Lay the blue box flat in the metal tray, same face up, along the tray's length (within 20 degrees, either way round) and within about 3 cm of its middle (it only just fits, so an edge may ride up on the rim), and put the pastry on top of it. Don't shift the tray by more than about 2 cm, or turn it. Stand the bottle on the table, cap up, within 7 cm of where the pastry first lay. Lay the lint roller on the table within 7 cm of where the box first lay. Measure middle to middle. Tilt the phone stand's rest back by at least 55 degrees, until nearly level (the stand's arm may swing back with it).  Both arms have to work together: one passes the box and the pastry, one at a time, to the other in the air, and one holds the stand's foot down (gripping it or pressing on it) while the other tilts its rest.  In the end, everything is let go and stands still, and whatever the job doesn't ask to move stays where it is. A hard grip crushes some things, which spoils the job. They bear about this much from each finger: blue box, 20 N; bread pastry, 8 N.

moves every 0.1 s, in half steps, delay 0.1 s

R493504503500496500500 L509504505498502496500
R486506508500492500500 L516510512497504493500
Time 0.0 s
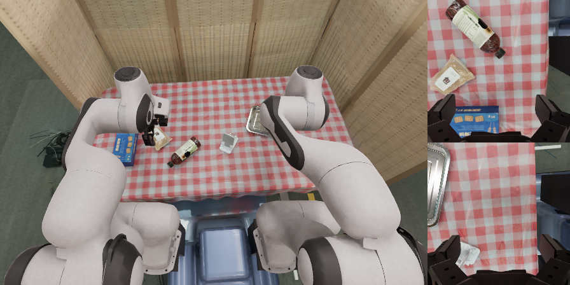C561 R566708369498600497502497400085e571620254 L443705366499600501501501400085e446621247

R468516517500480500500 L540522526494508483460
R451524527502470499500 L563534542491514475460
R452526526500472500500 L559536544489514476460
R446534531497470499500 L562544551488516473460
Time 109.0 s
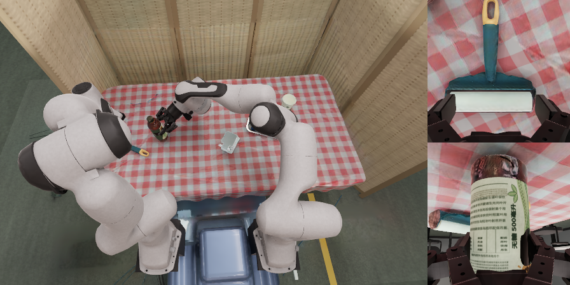C561 R428760405429551451555497417055e555675366 L385749389500600500464500407085e431617306

R473470484496494520490
R472474482498494516490
R473478479500494515490
R473482479499494513490
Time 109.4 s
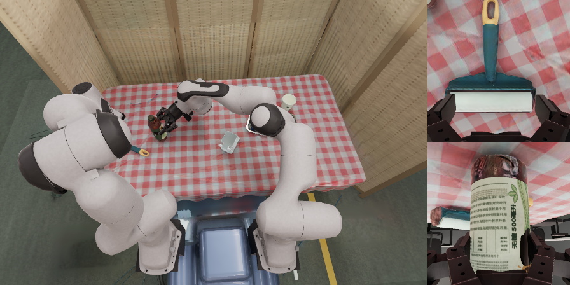C561 R428760405427547450555496417055e555679367 L385749389500600500464500407085e431617306

R473486479499494513490
R473492479499494513490
R473494479499494513490
R473494479499494513490
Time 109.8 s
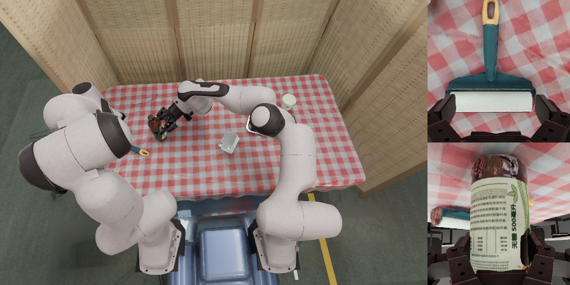C561 R428760406427546450555496417055e555679367 L385749389500600500464500407085e431617306

R473496479501494513490
R473496479501494513490
R473496479501494513490
R473496479500494511490
R473496479500494511490
R472496477502494510490
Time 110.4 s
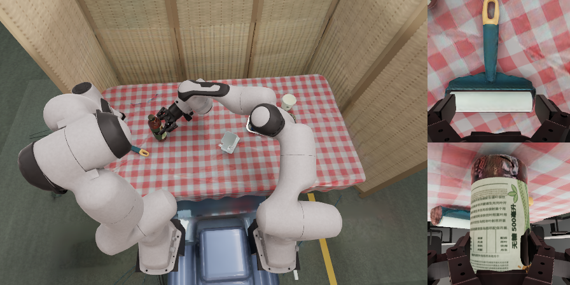C561 R428760406427545449555496417055e555680367 L385749389500600500464500407085e431617306

R474496477502494510490
R474496477502494510490
R474496477502494510490
R478496481502494510490
R482496484502494510490
R488496488502494510530
R494496492502494510530
R498494495502494510530
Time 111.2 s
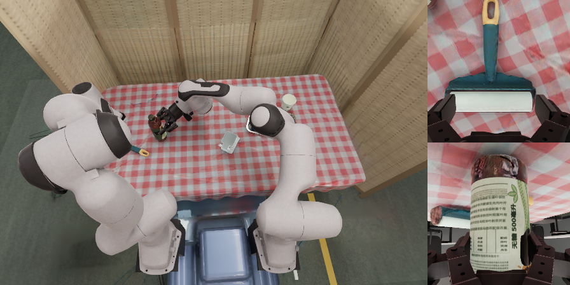C561 R428760406427545449556496417058e555680367 L385749389500600500464500407085e431617306

R498492496502494510523
R505474502502494510510
R513460505502492510500
R531444515502492510500
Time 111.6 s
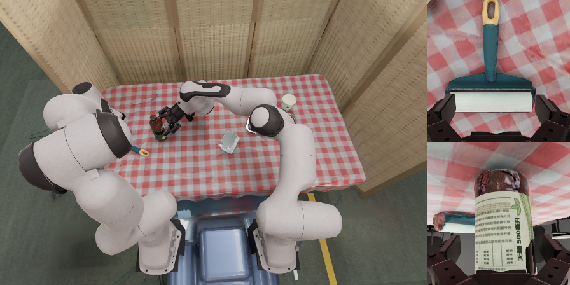C561 R430763408426545450555496416085e556682368 L385749389500600500464500407085e431617306

R545432522502492510500
R559420528502490510500
R568406529503490507500
R561404523503490507500
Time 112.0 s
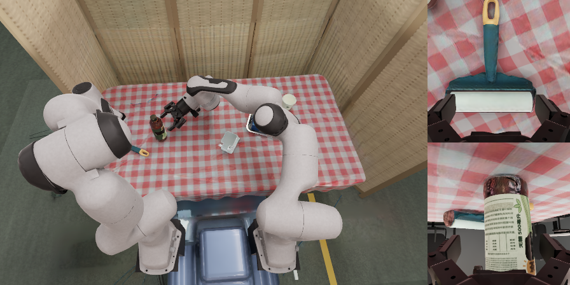C561 R437760415425543450554497416085e560681368 L385749389500600500464500407085e431617306

R553406516505490506500
R530422500504488505500
R511438486504488505500
R496452476504488505500
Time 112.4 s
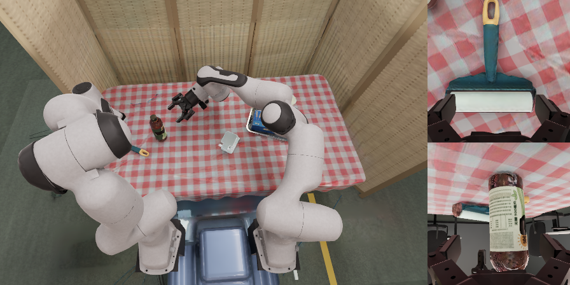C561 R447752421424543450554498416085e565678368 L385749389500600500464500407085e431617306

R490460472502490504500
R489462470502490504500
R489462470502490504500
R490462472502490504500
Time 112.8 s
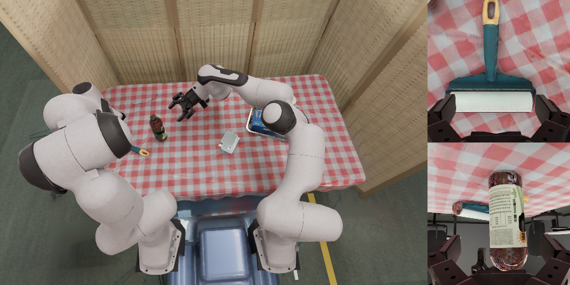C561 R447751421425543450554498416085e565677368 L385749389500600500464500407085e431617306

R489466476503492503500
R494474483503494503500
R497484488
R501494493
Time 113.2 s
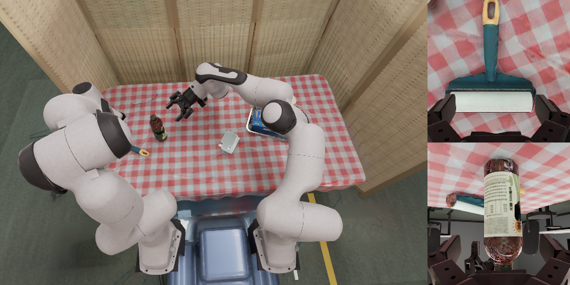C561 R445747419426542448558499418085e565675367 L385749389500600500464500407085e431617306

R504504498
R505510502
R506510504
R503504503
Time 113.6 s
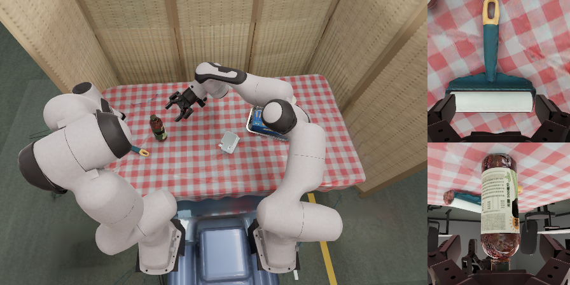C561 R445746418426542447558500419085e565674367 L385749389500600500464500407085e431617306

hold
hold
hold
hold
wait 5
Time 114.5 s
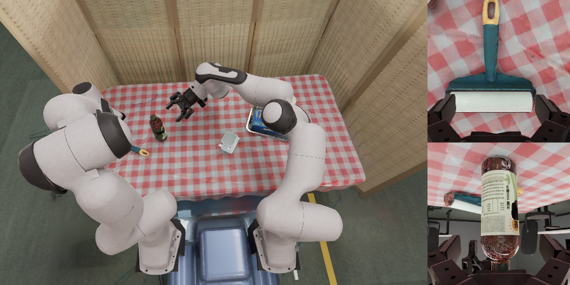C561 R446747418426542447558500419085e565674367 L385749389500600500464500407085e431617306

hold
hold
hold
hold
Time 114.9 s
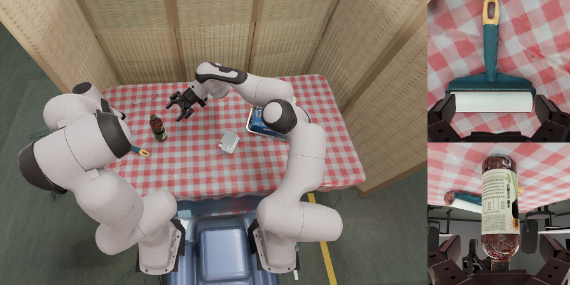C561 R446746418426542447558500418085e565674367 L385749389500600500464500407085e431617306

hold
hold
hold
hold
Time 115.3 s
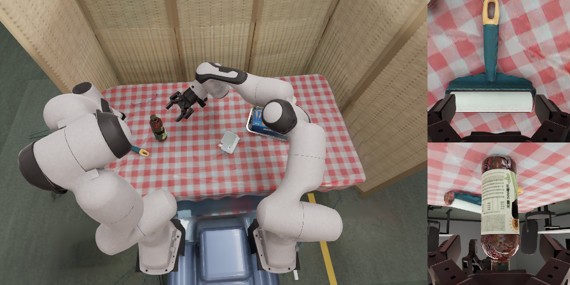C561 R446746418426542447558500419085e565674367 L385749389500600500464500407085e431617306

hold
hold
hold
hold
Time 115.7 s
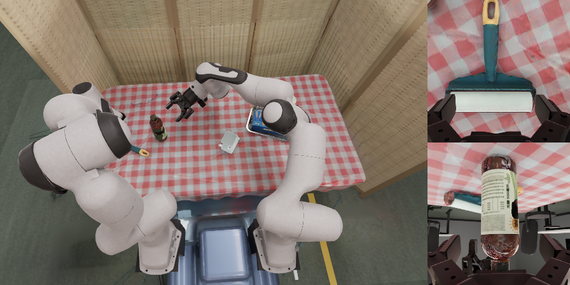C561 R446746418426542447558500419085e565674367 L385749389500600500464500407085e431617306

done
